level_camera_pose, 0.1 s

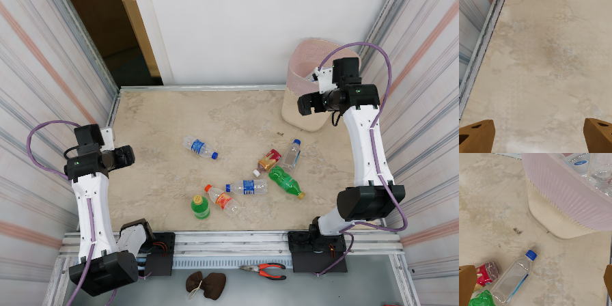R 287 640 556, -5 78 62, 97 -10 21, 92. L -379 725 394, -17 83 53, 95 0 30, 63. Camera 962, -1 87 49, 100 1 0
R572660389495578562597490521092 L405681349483583553595500530063

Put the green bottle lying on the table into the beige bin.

R567669380485579559592490537093 L405681349483583553595500530064
